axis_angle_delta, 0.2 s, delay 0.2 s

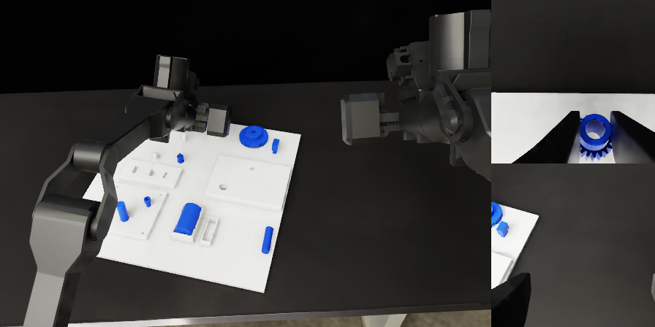R 356 -255 283, 77 -1 -64, 0 -100 2, 58. L 641 46 55, 73 -23 -65, -30 -95 -1, 13. Camera -120 -10 716, 68 -5 -73, -8 -100 -1

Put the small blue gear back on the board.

right position: 0.0 0.0 0.0; gripper: 5.9
left position: -3.8 -5.3 -0.5; rotation: -0.02 -0.07 -1.00 5.5; gripper: 0.9
